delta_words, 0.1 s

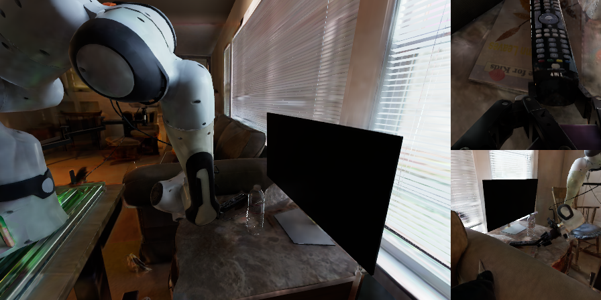R -28 478 689, 51 61 61, 76 1 -65, 45. Camera 509, 0 27 96, 100 -1 0

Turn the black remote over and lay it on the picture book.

R right 2 down 5 away 2 tipnear 1 ccw 1 close 33
